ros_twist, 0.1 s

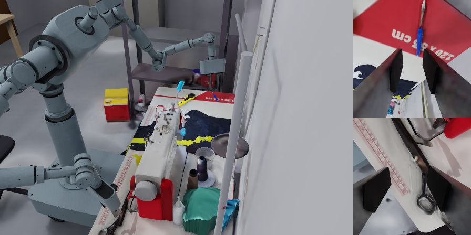R 337 -476 57, 8 16 -98, 90 -43 0, 57. L 584 494 77, 17 -33 -93, 88 48 -1, 30. Camera 737 -1015 955, -20 78 -60, 97 25 0

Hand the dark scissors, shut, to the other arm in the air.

right_twist: {linear: {x: 0.053, y: -0.165, z: 0.016}, angular: {x: 0.00, y: 0.00, z: -0.04}}
right_gripper: {position: 0.064}
left_twist: {linear: {x: 0.007, y: -0.012, z: 0.002}, angular: {x: -0.03, y: -0.02, z: 0.00}}
left_gripper: {position: 0.030}
